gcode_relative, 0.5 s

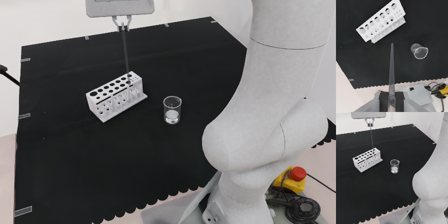R 499 164 377, -42 8 -91, -16 -99 -1, 7. Camera -231 298 742, 66 -26 -71, -35 -94 2

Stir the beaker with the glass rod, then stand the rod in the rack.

G91 G1 X46.7 Y79.0 Z-22.6 A0.9 B-0.3 C-6.9 S0.0
